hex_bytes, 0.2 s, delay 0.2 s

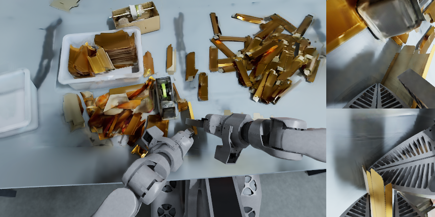R 98 700 273, -46 78 43, -88 -48 -9, 34. L 92 736 248, 43 70 57, 46 -71 53, 0. Camera 748, -1 91 42, 100 1 0

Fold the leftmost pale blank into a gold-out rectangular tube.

807815805800800800B74800800800800800800FFF
